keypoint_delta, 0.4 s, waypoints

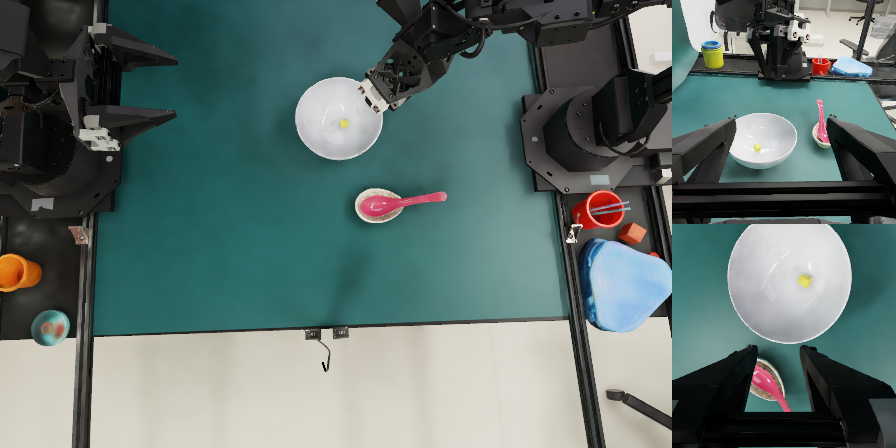R 64 579 305, -41 91 3, 69 28 67, 31. L -211 491 268, 100 7 6, 6 -6 -100, 68. Camera 764, 0 98 19, 100 0 0

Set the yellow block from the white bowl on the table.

R420542519569531514586509479
